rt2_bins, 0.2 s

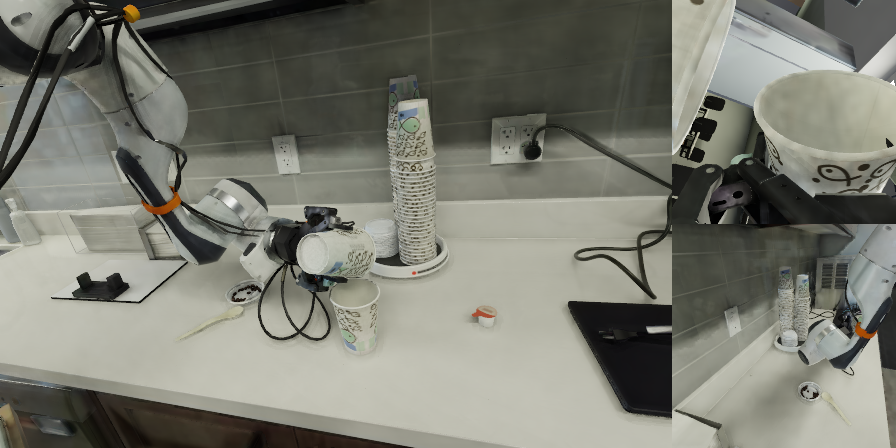R 527 -171 202, -9 -99 12, 43 7 90, 79. Camera 174 -490 463, 67 63 -40, 64 -76 -12

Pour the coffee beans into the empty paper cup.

0 142 141 136 139 84 130 23
